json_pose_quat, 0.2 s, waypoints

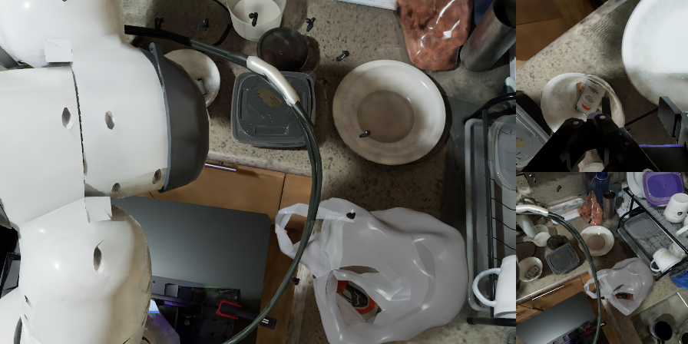R 517 125 145, -8 -29 -95, 57 77 -28, 51. Camera 66 -196 1036, 28 3 -96, 12 -99 0
{"arm": {"position": [0.517, 0.125, 0.145], "rotation": [0.005, 0.302, 0.941, -0.152], "gripper": 0.051}}

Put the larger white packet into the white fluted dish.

{"arm": {"position": [0.515, 0.046, 0.144], "rotation": [0.004, 0.454, 0.890, -0.044]}}
